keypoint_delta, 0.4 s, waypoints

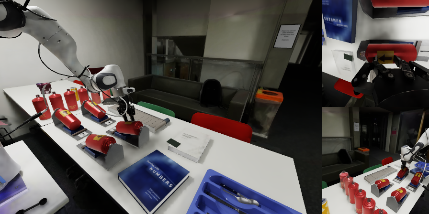R -188 433 736, 25 95 -16, -81 30 50, 56. Camera 570, 1 41 91, 100 -2 0

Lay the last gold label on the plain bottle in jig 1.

R500503499513496493488505508
